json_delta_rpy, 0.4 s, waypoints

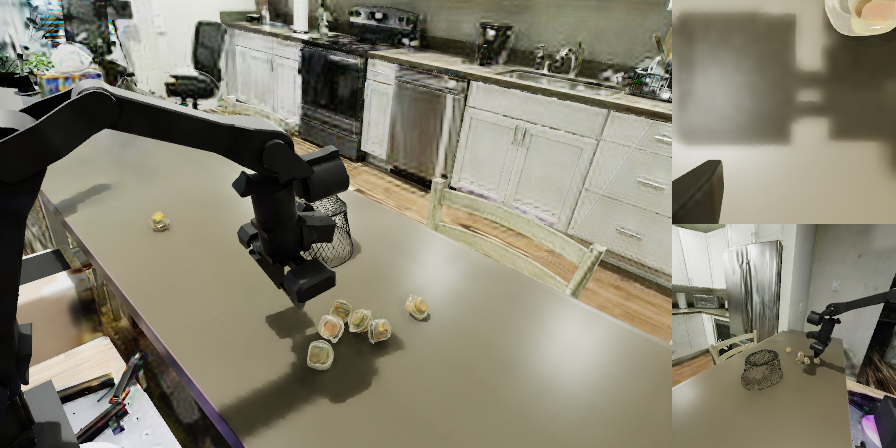R 378 -81 94, 14 -3 -99, -12 -99 1, 55. Camera 59 -506 517, 60 63 -49, 74 -67 5

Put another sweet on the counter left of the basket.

{"arm": {"position": {"x": 2.2, "y": -70.0, "z": -9.8}, "rotation": {"roll": 0.0, "pitch": 0.5, "yaw": -9.2}}}
